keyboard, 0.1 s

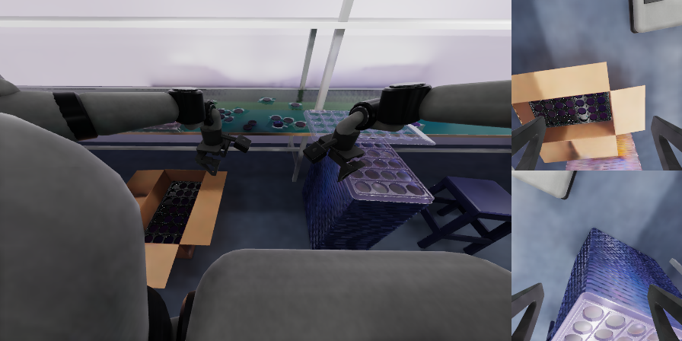R 228 349 356, 0 100 0, -41 0 91, 89. L -123 367 397, 0 100 -1, -19 -1 -98, 89. Base. Camera 527, 0 71 70, 100 0 0

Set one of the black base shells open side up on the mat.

B 5 0 0.0
